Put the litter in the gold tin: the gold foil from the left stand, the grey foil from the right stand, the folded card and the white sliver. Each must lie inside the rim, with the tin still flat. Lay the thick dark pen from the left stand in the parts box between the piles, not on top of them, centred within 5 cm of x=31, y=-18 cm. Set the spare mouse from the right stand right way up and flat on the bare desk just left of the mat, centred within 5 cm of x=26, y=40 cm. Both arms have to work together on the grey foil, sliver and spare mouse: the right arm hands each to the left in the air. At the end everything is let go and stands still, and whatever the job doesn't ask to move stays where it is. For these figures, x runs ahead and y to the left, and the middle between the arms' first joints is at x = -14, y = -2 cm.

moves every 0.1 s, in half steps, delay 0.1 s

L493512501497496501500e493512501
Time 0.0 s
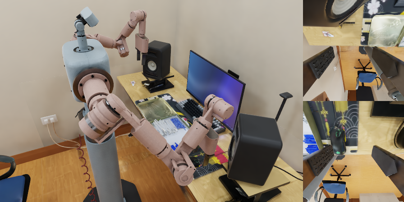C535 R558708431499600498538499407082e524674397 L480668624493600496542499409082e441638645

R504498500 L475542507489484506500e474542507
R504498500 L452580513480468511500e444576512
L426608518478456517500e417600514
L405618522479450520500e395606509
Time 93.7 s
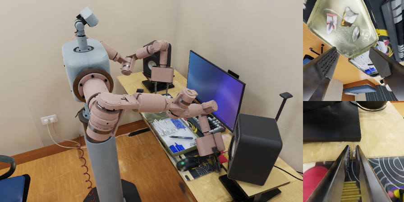C535 R586737433525568431406500467008e525646446 L515704568494597474597500477068e461656606

hold
hold
hold
hold
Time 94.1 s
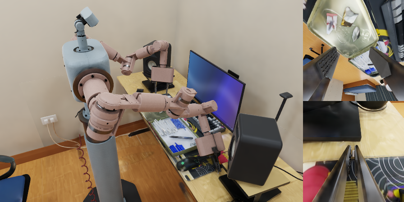C535 R586737433525568431406500466006e525646446 L515704568494597474597500477068e461656606

hold
hold
hold
R500498500e491494518
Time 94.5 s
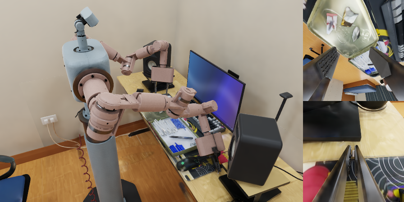C535 R586737433525568431406500466006e525645446 L515704568494597474597500477068e461656606

R499496502e492496514
R501492503e499500502
R502492501e504506491
R502488501e510508480
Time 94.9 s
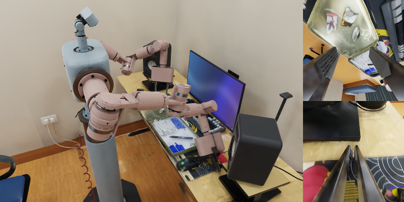C535 R585736434525568431406500466006e525644446 L515704568494597474597500477068e461656606

R501484498
R501478498
R501472496
R503482497
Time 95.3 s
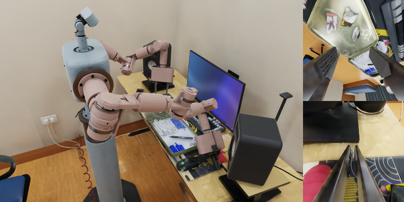C535 R585733434525568431406500466006e528644442 L515704568494597474597500477068e461656606

R503494497e499506497
Re495508502
hold
hold
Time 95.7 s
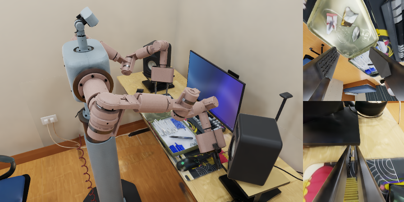C535 R586731434525568431406501466006e529644440 L515704568494597474597500477068e461656606

hold
hold
hold
R507498509497494497500
R514496519496488494500
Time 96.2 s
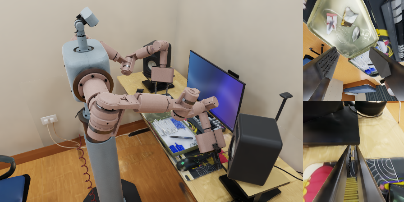C535 R586731434525567431406501466006e529644440 L515704568494597474597500477068e461656606

R510498517497490497500
R510496517497488497500
R514494523498486495500
R516496526496486494500
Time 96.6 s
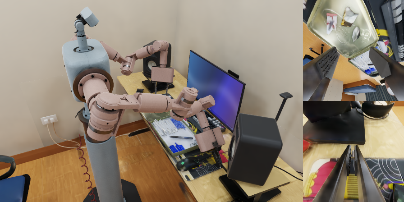C535 R588730438533565432409503458006e528645441 L515704568494597474597500477068e461656606

R514496525496486494500
R509496525498486495500
R510496523498486495500
R512496524498488495500
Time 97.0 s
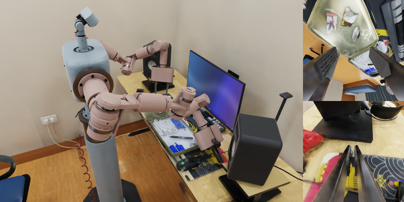C535 R591729443543562434414505449006e527645443 L515704568494597474597500477068e461656606

R511494526496486494500
R510494530496486494500
R510496528497486497500
R506498517499492497500
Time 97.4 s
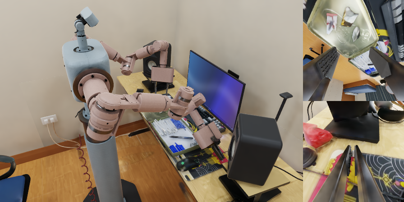C535 R593728448551559437420507441006e526646444 L515704568494597474597500477068e461656606

R506496517499492497500
R506496524497488497500
R508496529498486495500e494516500
R505496530498488495500e494516500
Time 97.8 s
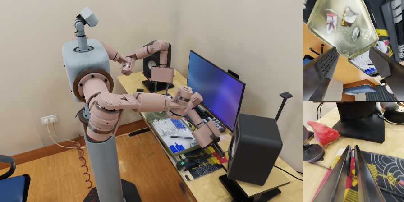C535 R595727452557556441425508435006e525646444 L515704568494597474597500477068e461656606

R503498529498488495500
R504498523499490497500
R504498523499490497500
R504496527498488495500
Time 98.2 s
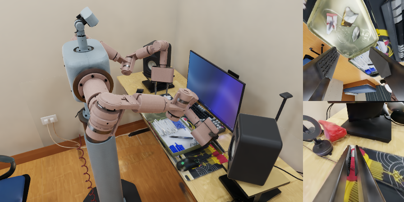C535 R596726457563554444430509429006e524649445 L515704568494597474597500477068e461656606

R503496531498488495500
R501496530499488497500
R503494531499488497500
R503494529498488495500
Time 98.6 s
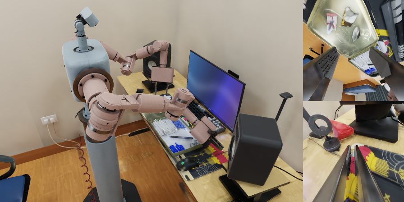C535 R596725463569551450437510423006e523649446 L515704568494597474597500477068e461656606

R501498518499492497500e497512497
R499500519499492497500e498514495
R499498523499490497500
R498496527499490497500
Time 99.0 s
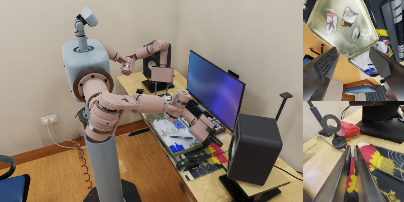C535 R597725468574549454443511419006e522651446 L515704568494597474597500477068e461656606

R499496530500490496500
R499496530500488496500
R496496531499488497500
R499498523499490497500
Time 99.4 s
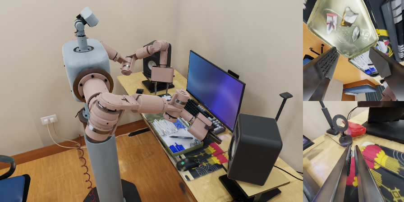C535 R596724474579547460450512414006e521652447 L515704568494597474597500477068e461656606

R497498523499490497500e494514498
R496496526499490497500e493516497
R493498527500490496500
R495498528500490496500
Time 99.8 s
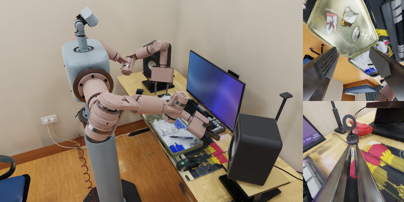C535 R596723479583545466457512411006e520653447 L515704568494597474597500477068e461656606

R494498530499490497500
R494496530499490497500
R495496528499490497500
R493496529499490497500
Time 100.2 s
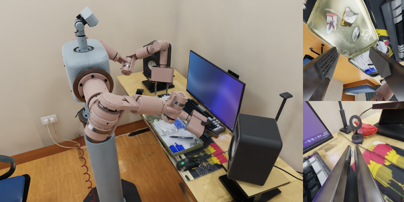C535 R595722484586542471463512408006e519654447 L515704568494597474597500477068e461656606

R491496529499488497500e495514496
R491498529499488497500e494516493
R491500527501490496500
R491498527501490496500
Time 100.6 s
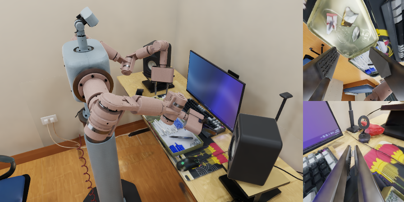C535 R593721491589540478471512405006e518656447 L515704568494597474597500477068e461656606

R491496529499490497500
R491496529499490497500
R493498523501492498500
R492498520501492498500
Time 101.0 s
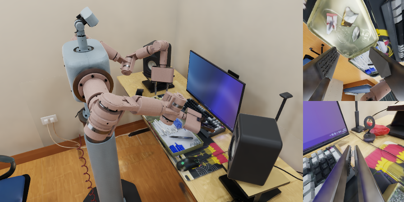C535 R592721496591538484478513403006e518657447 L515704568494597474597500477068e461656606

R490498524499492497500e491518496
R489496528499490497500e489520496
R487500527501490498500
R489498528501490498500
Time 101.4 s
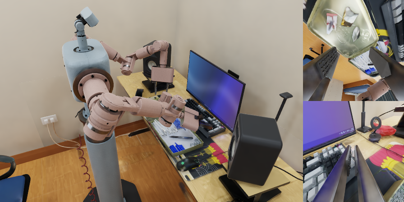C535 R589720502593537490485513402006e516659447 L515704568494597474597500477068e461656606

R490498526501490498500
R489496528499490497500
R491496522499492497500
R493496523501492498500
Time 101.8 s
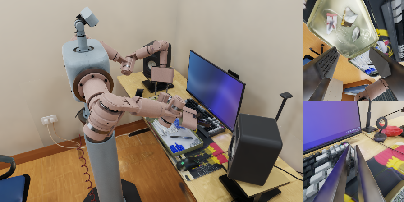C535 R588720506594535496491513401006e516660447 L515704568494597474597500477068e461656606

R494496526501490498500e495516491
R493494529501488496500e496518490
R489496528501488496500
R492496525501490498500
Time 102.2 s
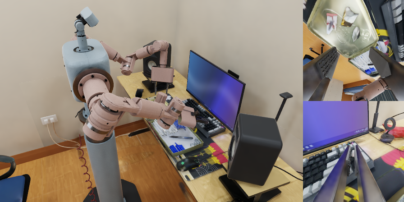C535 R586718512594533504499513401006e515661446 L515704568494597474597500477068e461656606

R493494527501488498500
R495494524501490498500
R495494524501490498500
R491494527501488496500e497514492
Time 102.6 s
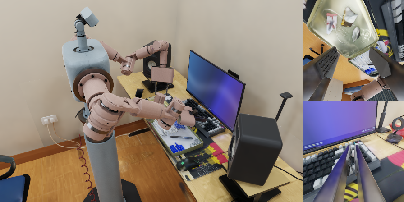C535 R584718517594532511507514401006e515662445 L515704568494597474597500477068e461656606

R491494527500488496500e496516490
R490498524501490498500
R491494527501488498500
R493492527501488498500
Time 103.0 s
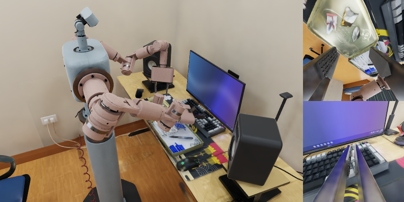C535 R582716524593530521517514402006e515663444 L515704568494597474597500477068e461656606

R495496517501492498500
R493494519501492498500
R488494523501488498500
R487494527501488498500e499514487
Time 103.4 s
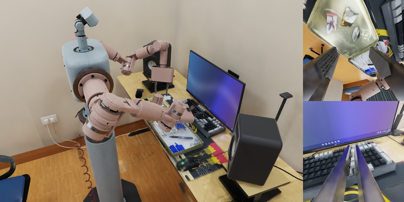C535 R580716528592529526523514404006e516663443 L515704568494597474597500477068e461656606

R488494525500488496500e496516488
R487498523501488498500
R488496525501488498500
R491496516501492498500
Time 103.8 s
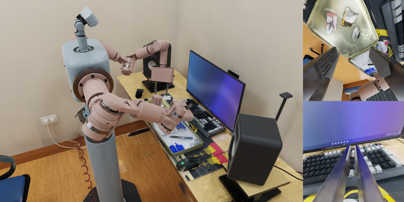C535 R578714533590527535532514406006e516665441 L515704568494597474597500477068e461656606

R490496515501492498500
R485496520499490497500
R482496523499488497500
R482494523501486498500e501510487
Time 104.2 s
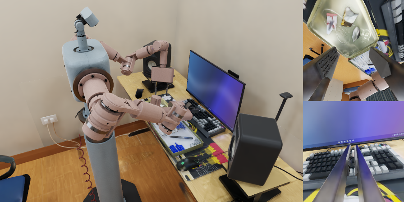C535 R575714538587526542540513409006e517665440 L515704568494597474597500477068e461656606

R484494524501488498500e500512485
R485498522501488498500
R487498516500492500500
R486496514500492500500
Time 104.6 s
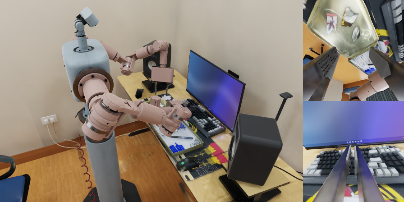C535 R572712542584524548547513413006e517666439 L515704568494597474597500477068e461656606

R483496517499490497500
R479498520499488497500
R477498519501488498500
R477496519501488498500
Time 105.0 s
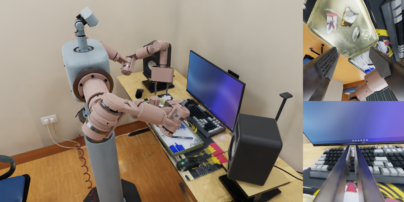C535 R568712545580524554553512416006e518666438 L515704568494597474597500477068e461656606

R479496520499488497500
R485498516499490497500e497510490
R484498513501490498500e498512488
R478500513500490500500
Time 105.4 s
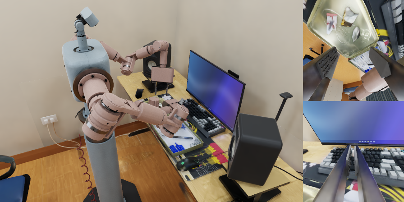C535 R564711549576522561560510421006e518666437 L515704568494597474597500477068e461656606

R475500514498490499500
R474500516498488499500
R476500516499488497500
R477498514501488498500
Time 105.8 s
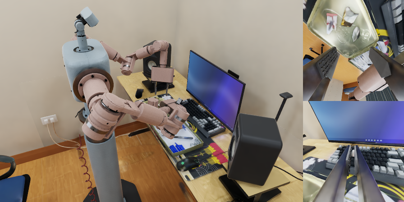C535 R559711552571523567566509426006e519666435 L515704568494597474597500477068e461656606

R480498511500490500500
R480500511498490499500
R476500512499490497500e499508491
R472500510499490497500e498510488
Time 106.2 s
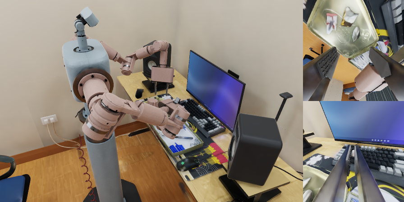C535 R554711555566522572572508431006e520666434 L515704568494597474597500477068e461656606

R473502508500490500500
R474500511500488500500
R474500511498488499500
R477500510499490497500
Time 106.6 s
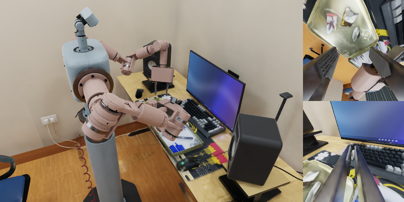C535 R548711557560522577578507437006e520666432 L515704568494597474597500477068e461656606

R475500509501490498500
R471502508498490499500
R472502506498488499500
R474500507500488500500
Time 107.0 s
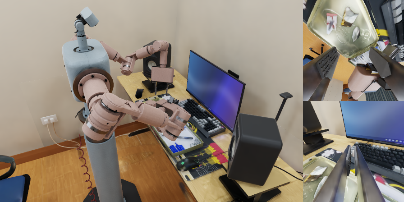C535 R543712559554522581582506443006e521666432 L515704568494597474597500477068e461656606

R474502507498490499500
R471502508498490499500
R471500508499490497500
R483500504501494498500
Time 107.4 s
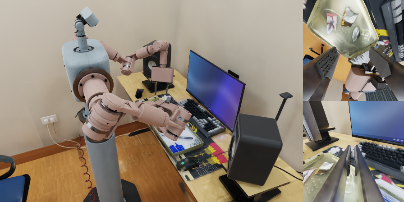C535 R537712560548523585586505450006e522665431 L515704568494597474597500477068e461656606

R482502501500492500500
R476502501498490499500
R471502501498490499500
R471502503498490499500e501504492
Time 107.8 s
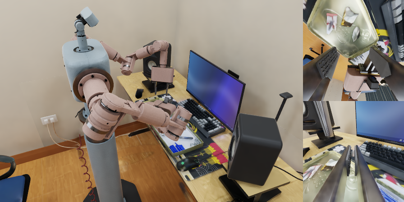C535 R531712561542523588590504456006e523665430 L515704568494597474597500477068e461656606

R471504501498490499500e502504490
R473502502500490500500
R473502502498490499500
R478502502498492499500
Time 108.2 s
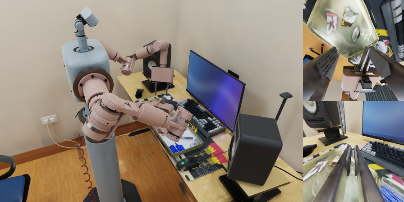C535 R526713561536524590592503462006e523664429 L515704568494597474597500477068e461656606

R480502501500494500500
R481502499500494500500
R481504499498492499500
R481502499498492499500
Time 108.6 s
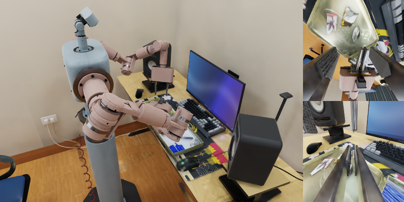C535 R522714561532524592594502467006e524664428 L515704568494597474597500477068e461656606

R486500498
R486502498500496500500
R487502499500496500500
R489502500498496499500
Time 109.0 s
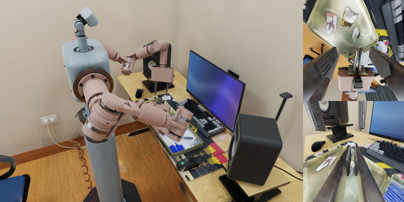C535 R519714561528525593596502471006e525663428 L515704568494597474597500477068e461656606

R489502500
R489500500500496500500
R491500501
R494500500500496500500
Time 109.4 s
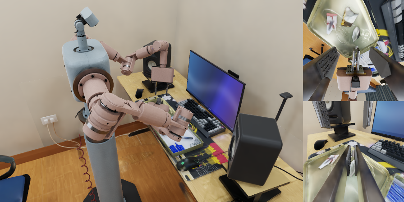C535 R517714561526526593596501473006e525663428 L515704568494597474597500477068e461656606

R494500500
R494500500
R494500500
R494500500500498500500
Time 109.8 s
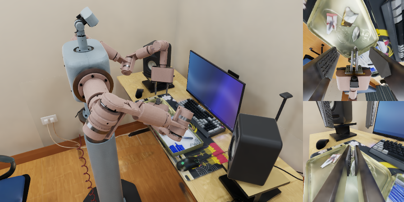C535 R515714561524526594597501474006e525663427 L515704568494597474597500477068e461656606

R496500500
R496500499500498500500
R496500500
R496500500500498500500
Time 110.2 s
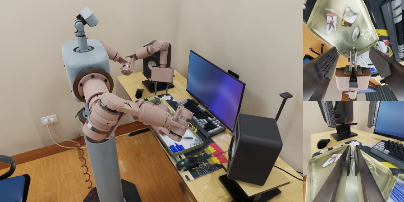C535 R514715561523526594597501475006e525663427 L515704568494597474597500477068e461656606

R496500500
R494500500500498500500
R494500500
R496500500498498499500
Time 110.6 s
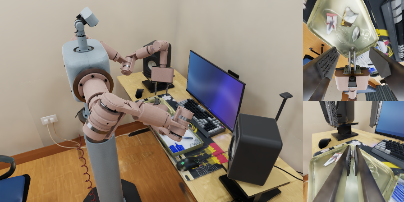C535 R513715561522526594597501477006e525663427 L515704568494597474597500477068e461656606

R498500499
hold
hold
hold
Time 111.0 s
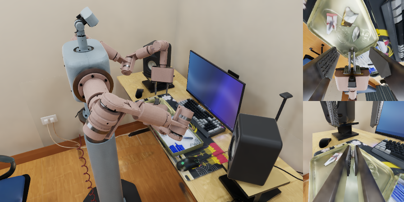C535 R513715561522526594597501477006e526662427 L515704568494597474597500477068e460657606

hold
L497532492e491518496
L491590479e474552490
L488606476e470558488
L488560487e481532493
L495516496
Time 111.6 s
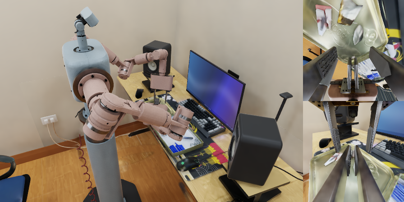C535 R513715561522526594597501477006e526662427 L513719564493597475597501477068e457664605

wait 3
Le500500500
L503500497e503498499
L504498495e503496497
L503498497e503498499
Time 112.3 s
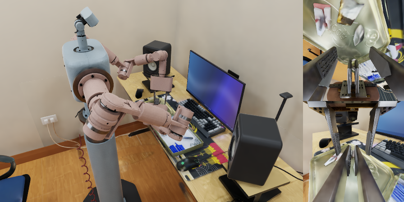C535 R513715561522526594597501477006e526662427 L514719564494597475597500477068e456664604

hold
hold
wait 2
L500500500498502499460
L500500500498502499460
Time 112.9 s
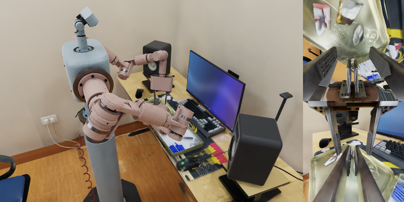C535 R513715561522526594597501477006e526662427 L514719564494597475597500477057e457664604

L500500500500500500462
L500500500500500500474
L500500500500500500490
hold
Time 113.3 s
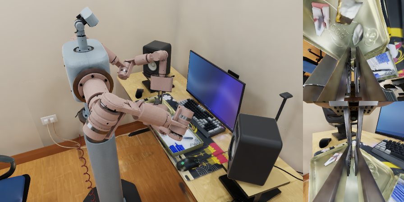C535 R513715561522526594597501477006e526662427 L514719564494596474597500476008e457664604

hold
hold
hold
R497500501500500500525
R497500501500500500525
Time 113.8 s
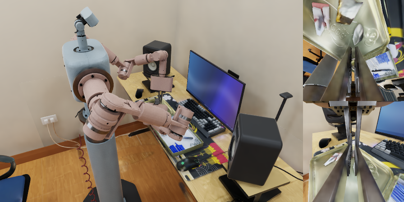C535 R513715560522526594597501477013e526662427 L514719564494596474597500476006e457664604

R500500500500500500509
hold
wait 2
R496496483e506500485
R487486445e518496455
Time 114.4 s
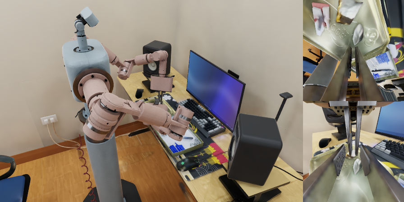C535 R512714560521526594597501478030e526662426 L514719564494596474597500476006e457664604

R483478413e526492435
R488482424e523490442
R498492462e511494472
R502500490
